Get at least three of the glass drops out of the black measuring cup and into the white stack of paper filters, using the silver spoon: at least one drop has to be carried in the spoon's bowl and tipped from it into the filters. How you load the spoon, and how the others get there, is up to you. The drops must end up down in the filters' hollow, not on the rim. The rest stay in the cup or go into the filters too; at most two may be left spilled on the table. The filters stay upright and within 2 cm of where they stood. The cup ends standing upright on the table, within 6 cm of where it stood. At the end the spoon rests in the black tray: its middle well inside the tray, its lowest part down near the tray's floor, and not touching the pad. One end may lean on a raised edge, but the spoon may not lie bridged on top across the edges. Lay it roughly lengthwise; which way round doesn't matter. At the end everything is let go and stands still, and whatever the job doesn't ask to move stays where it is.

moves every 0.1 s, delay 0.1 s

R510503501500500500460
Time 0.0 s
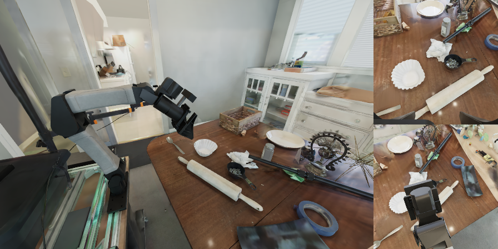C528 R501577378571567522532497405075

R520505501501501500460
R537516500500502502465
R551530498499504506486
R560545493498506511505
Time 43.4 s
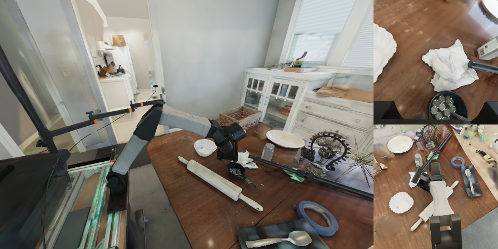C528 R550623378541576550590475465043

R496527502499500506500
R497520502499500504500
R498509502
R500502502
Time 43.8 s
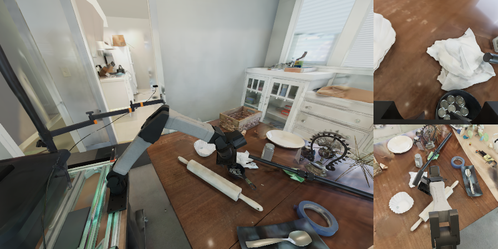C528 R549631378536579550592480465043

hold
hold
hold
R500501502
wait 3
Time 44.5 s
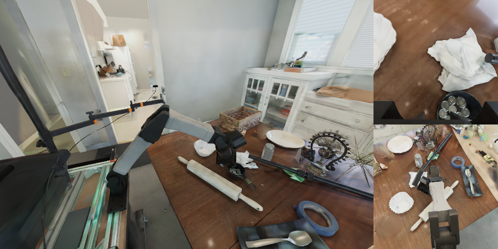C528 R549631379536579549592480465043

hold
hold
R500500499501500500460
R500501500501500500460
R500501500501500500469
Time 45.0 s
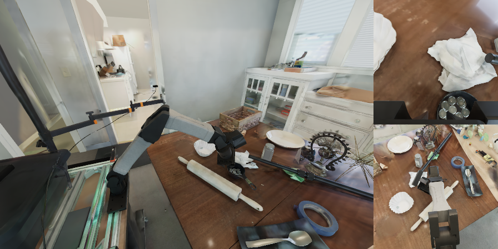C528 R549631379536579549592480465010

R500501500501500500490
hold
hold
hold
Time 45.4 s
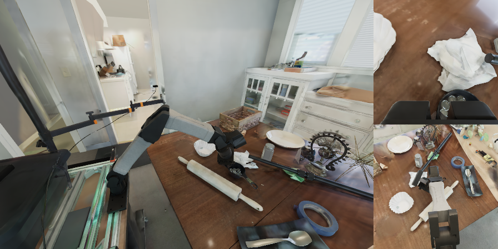C528 R549631379536579549592480465003

hold
hold
hold
hold
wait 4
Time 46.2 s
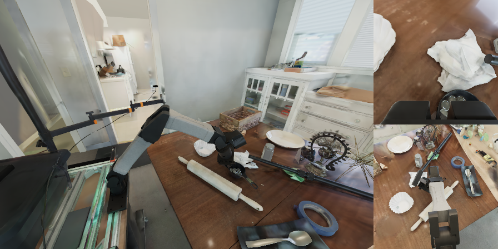C528 R549631379536579550592480465003

R498494499500500500497
R498488498500500499497
R500476498500500495497
R502465498501500492497
R501461498501500491497
R501457497501500491497
R504458497500500491497
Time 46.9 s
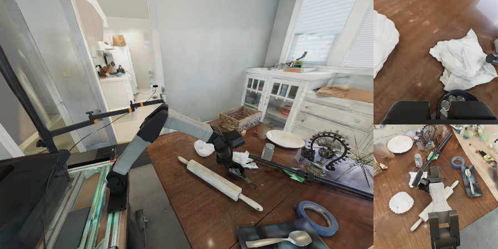C528 R547630379536578550592480465003

R507460497500500491497
R507465497500500492497
R507466497500500492497
R507466497500500492497
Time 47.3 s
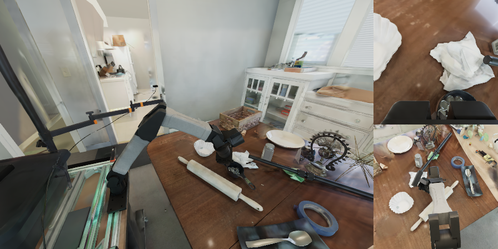C528 R547628379537578550591479465003

R507466497500500492497
R506468497500500493497
R505475498500500494497
R504486498500500497497
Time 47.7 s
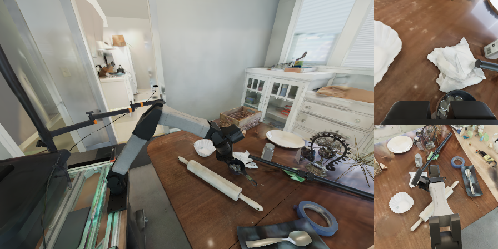C528 R548621379542575551590474465003

R503497498
R501502499
R500504499
R499506500
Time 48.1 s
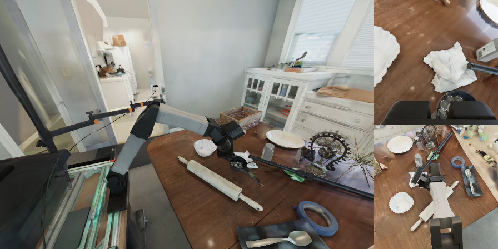C528 R549619378543575551589472465003

R500505500
R500505500
R500505501
R500506500
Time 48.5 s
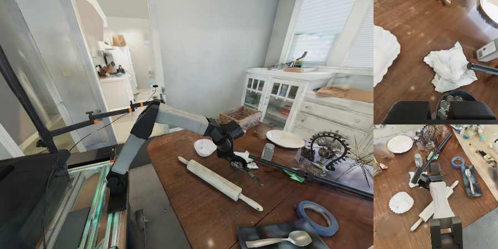C528 R549618378543575551589472465003

R500506500
R500505501
R500505500
R500505500
R500505500
R500505500
R500504500
hold
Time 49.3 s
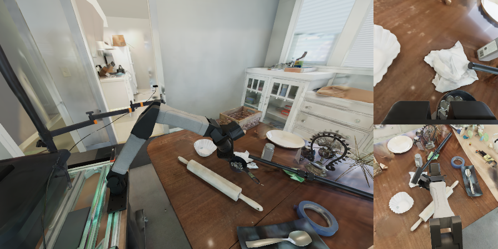C528 R549620378542575551590473465003

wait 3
R496492498498503501497
R491485496497507502497
R480469501494512504497
R470453507491517505497
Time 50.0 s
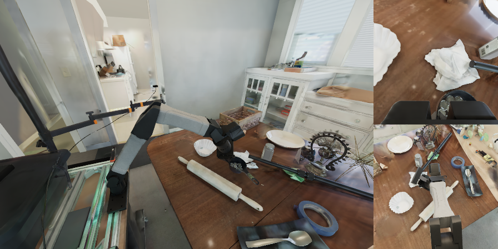C528 R547621377541577548589475463003

R457435519489520504497
R448421532488520502497
R442423541489521501497
R438435541490522503497
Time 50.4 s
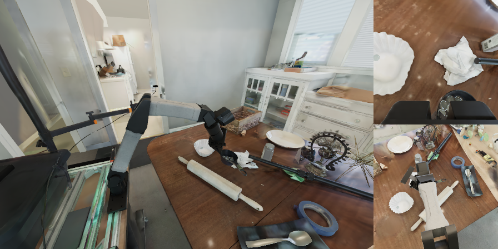C528 R535604389542584535586475455003

R435457543494523506497
R434472545498524509497
R438485555508525514497
R445488566517527517497
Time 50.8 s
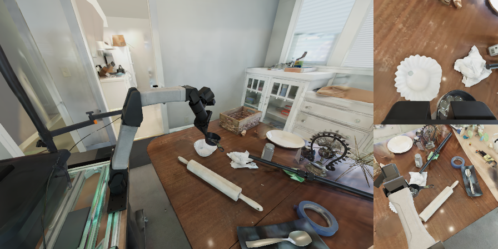C528 R518595410540588527581481444003

R466492564526529519497
R482502559531529523497
R493511545531527529497
R501510537532526531497
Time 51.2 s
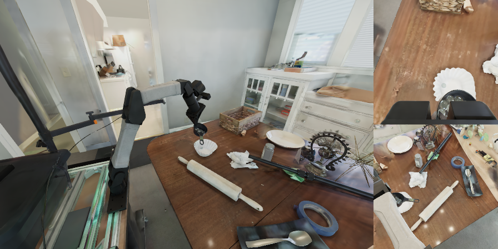C528 R510593428532586540566511425003

R508503529532525531497
R510496524533524531497
R512494520531522531497
R512494517530519531497
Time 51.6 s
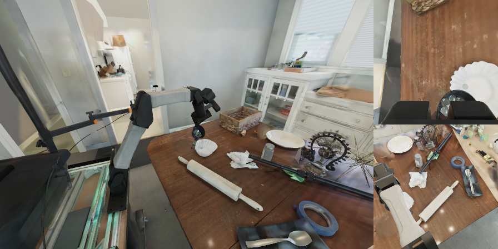C528 R514596432518580557536548420002

R512496513528516530497
R511497509526514529497
R510497506523511526497
R508498504521509524498
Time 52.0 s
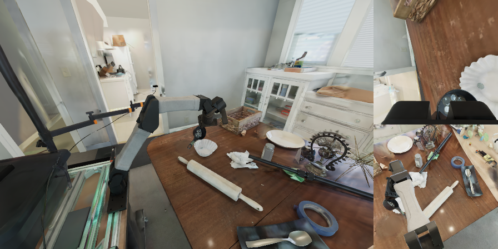C528 R520596432509568572507572431002

R507500503520507523498
R506501502520505523498
R506502499521504524498
R506503496522502524498
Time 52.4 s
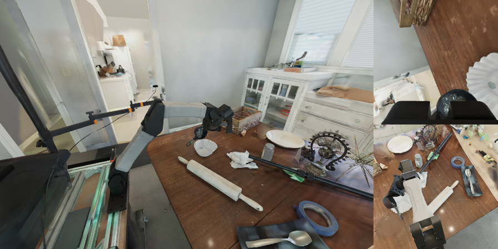C528 R524596431503555583488583445002

R506505493522501523498
R506506492522500522498
R504510492517500518498
R503514492512500515498
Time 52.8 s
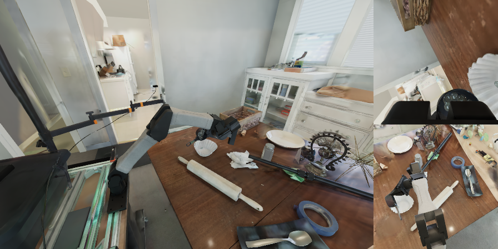C528 R528599427496538592471588462002

R500510496508500511498
R498506499505500508498
R496503501503499506498
R496503501502499505498
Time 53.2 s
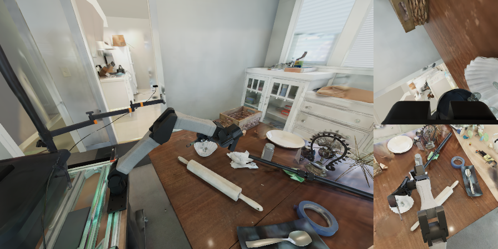C528 R529601426494533594466588467002

R496504501501500505498
R497504501500500504498
R497505501500500504498
R498504501500500503498
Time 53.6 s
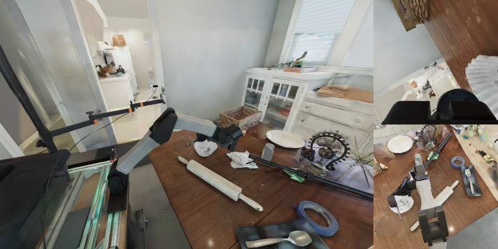C528 R529601426493532595465588468002

R498505501
R498504501
R499503501
hold
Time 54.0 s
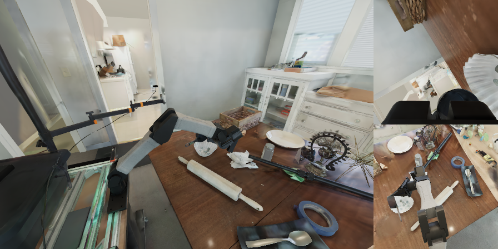C528 R528602426493532595462587468002

hold
hold
R498505501491501495498
R496510501482502491498
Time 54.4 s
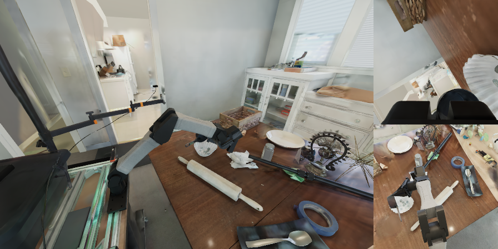C528 R529602426493532594462587468002

R491507502472501481498
R486497504466498473498
R482480505464493464498
R482466503465489456498
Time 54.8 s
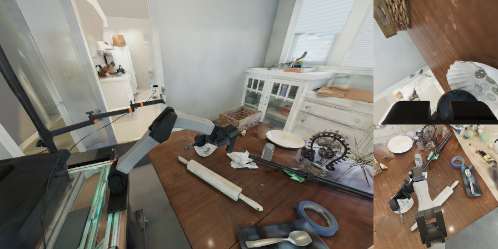C528 R525609428497556583474580445002

R485463497466485453498
R487466491467484455498
R489470485467482457498
R490472480466481458498
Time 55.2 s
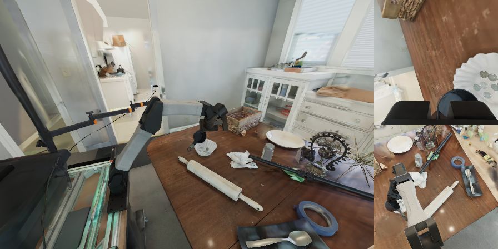C528 R518603433511575565516563424002

R490470475466478460498
R491465471466477460498
R494462465466474462498
R496459459466473463498
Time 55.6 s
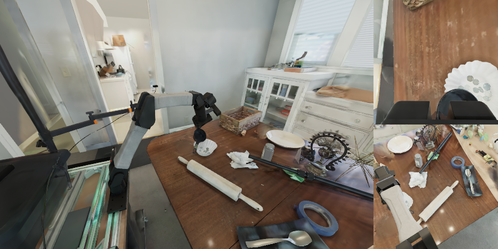C528 R513601431524586545551528419002

R502458453466471465498
R508458448467470466498
R520462440473470469498
R530465435479470473498
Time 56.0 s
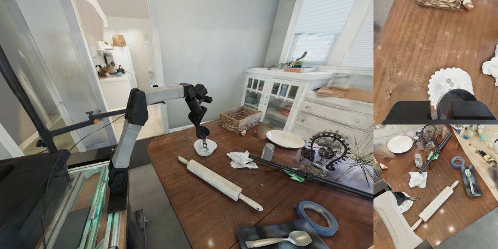C528 R513595422538587532576490436002

R547473434489474475498
R563478435497479476498
R566491442503480478498
R565498453506479480498
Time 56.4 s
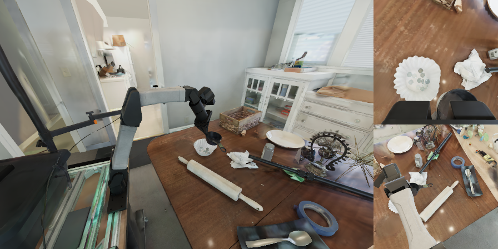C528 R528597399544584532583475451002

R561511462508478481498
R559524466509478483498
R547546470507481490498
R536559473505484495498
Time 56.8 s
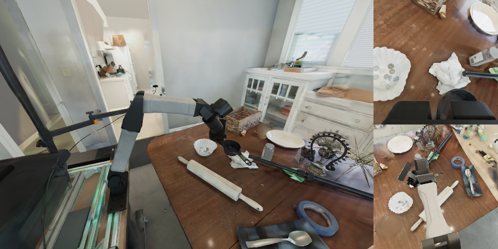C528 R545606384548575546586470460002

R518554483502490501498
R505544491500495504498
R501527497499497503498
R501517498498498502498
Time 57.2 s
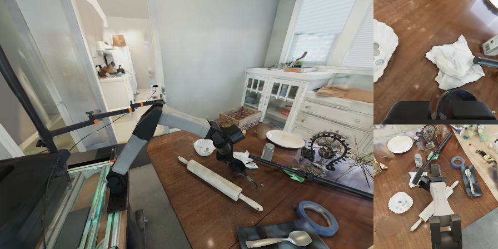C528 R547625378539577550590479463002

R502514499498498501498
R501515499498498501498
R502509498
R502506498498498499498
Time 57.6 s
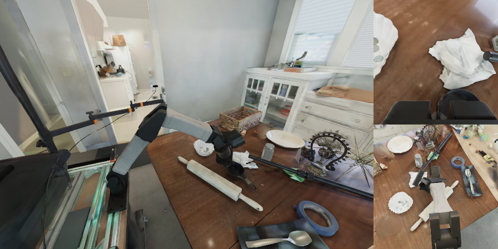C528 R547629378537578551591481463002

R502504498497498499498
R501504498497498499498
R501504497497498499498
R501504496
R501503497
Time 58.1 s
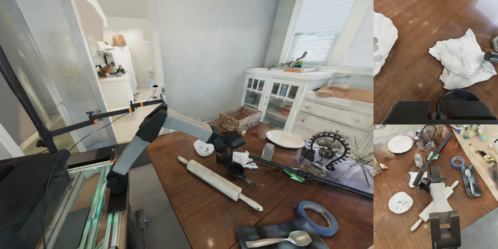C528 R547630378536578551591481464002

R501503497
R501502497
R501502497
R500502498
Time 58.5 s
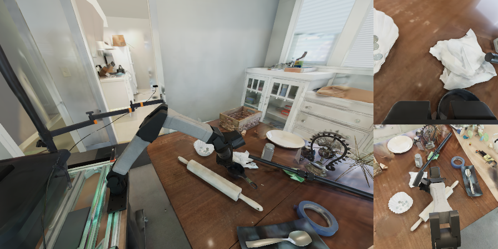C528 R547630378536578551592480465002

R500502499
R500502498
R500501498
R500501498
hold
R500501499500501501530
R500501499500501501530
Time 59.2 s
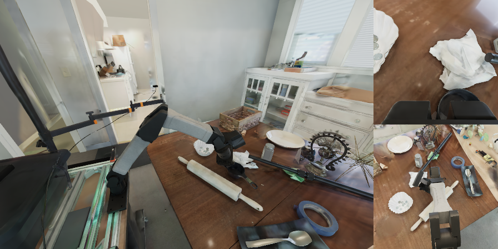C528 R548630378536578550592480466006

R499501499500501501526
R500492502501500499505
R501486503502500498500
R501486504502500498500
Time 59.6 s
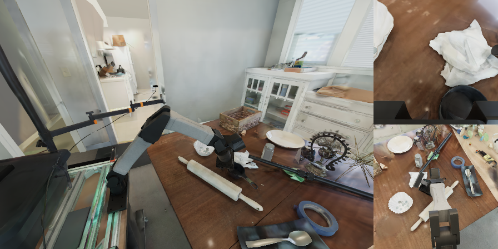C528 R547634377535581548592481465031

R501486503502500498500
R502479503502499496500
R503473503502499495500
R505457503503499492500
R506444504503499488500
R506433504503499486500
R506428505503499484500
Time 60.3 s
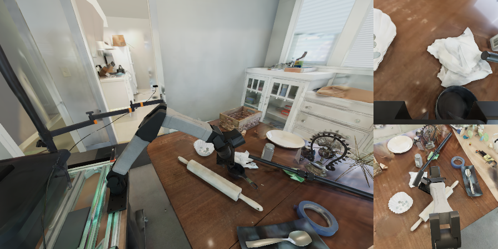C528 R548624377541577548590475465031

R503438504503499487500
R501450503503499489500
R500469502502499493500
R499482503502499496500
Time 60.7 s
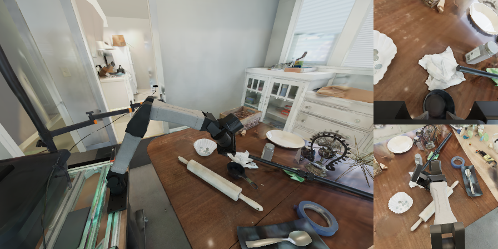C528 R550608377550571549586464464031

R499490503
R499492503
R499492503
R499491503
R500492503
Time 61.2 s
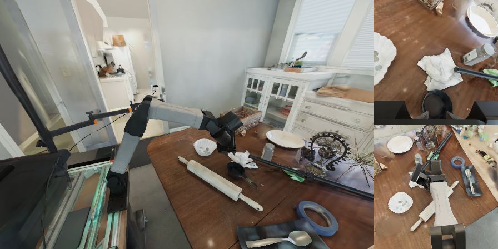C528 R550608377550571550586464464031

R500493502
R500496502
hold
hold
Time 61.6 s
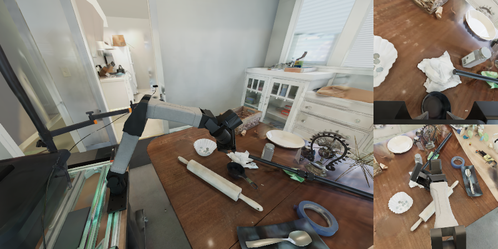C528 R549605378551570551586463465031

R500502500
hold
hold
hold
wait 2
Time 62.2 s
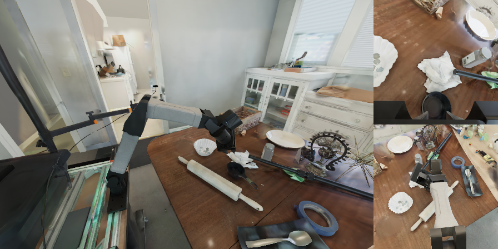C528 R549606378551569551586463465031

hold
hold
hold
hold
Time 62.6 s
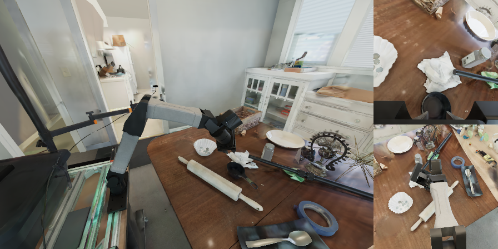C528 R549606378551569551586463465031

hold
hold
hold
hold
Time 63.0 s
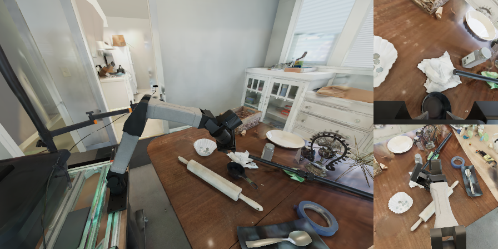C528 R549606378551569551586463465031

hold
hold
hold
hold
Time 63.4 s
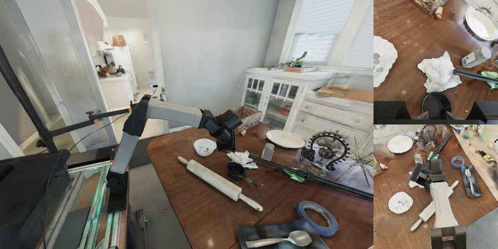C528 R549606378551569551586463465031

done
